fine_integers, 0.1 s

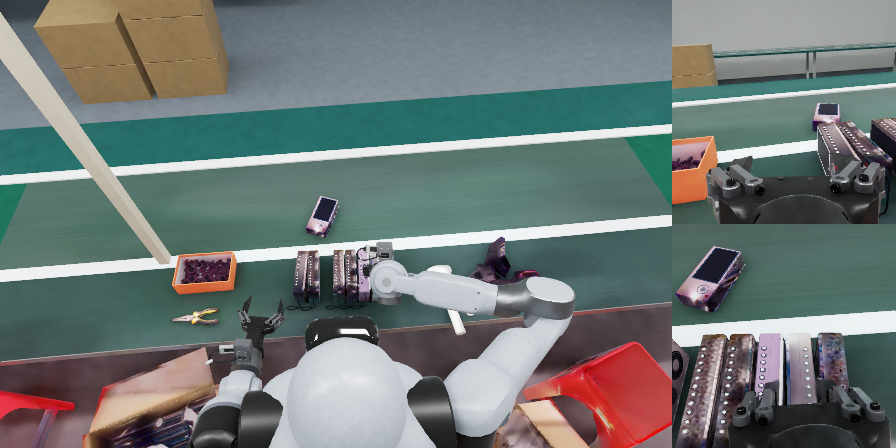R 506 -139 101, 57 -2 -82, -4 -100 0, 43. L 416 201 129, 95 -16 -28, -17 -99 0, 90. Camera -113 8 1256, 57 -3 -82, -8 -100 -2
50601,-13888,10120,29819,-520,9416,4252,41566,20124,12879,24293,-2077,18224,8980

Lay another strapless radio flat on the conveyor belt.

50533,-14397,9308,29805,-503,9382,3949,41566,20124,12879,24293,-2077,18224,8980
